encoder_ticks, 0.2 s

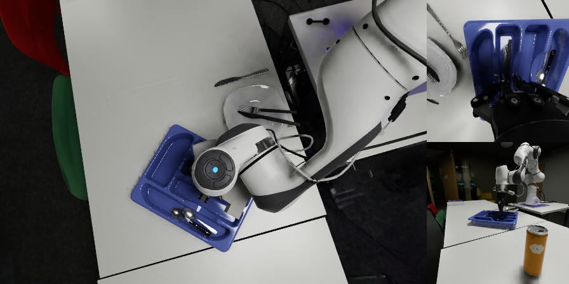R joints 27 37 -7 -104 7 140 61, 607 228 70, -1 -1 -100, 70 71 -1, 27. Camera 626 272 817, -7 -21 -97, -96 26 1
2358,2464,1969,866,2126,3644,2743,27

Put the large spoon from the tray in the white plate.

2365,2490,1968,870,2134,3665,2772,27
